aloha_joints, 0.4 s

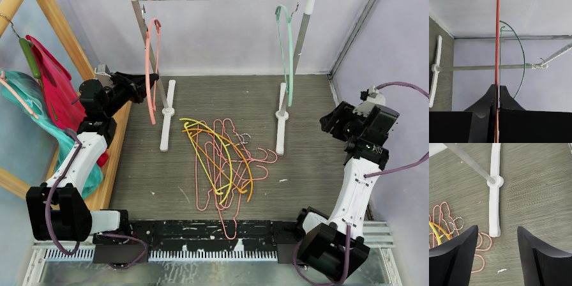R joints -31 55 55 -31 -28 7, 291 -377 258, 89 2 -46, -16 -93 -34, 49. L joints -2 74 54 20 32 -89, 395 174 357, 84 -55 0, -1 -1 100, 4. Camera -169 -21 941, 49 1 -87, 0 -100 -1
[-0.035, 1.284, 0.948, 0.348, 0.558, -1.555, 0.04, -0.536, 0.969, 0.953, -0.534, -0.491, 0.120, 0.56]

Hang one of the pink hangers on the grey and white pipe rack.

[-0.013, 1.405, 1.107, 0.404, 0.657, -1.638, 0.00, -0.536, 0.969, 0.953, -0.534, -0.491, 0.120, 0.58]
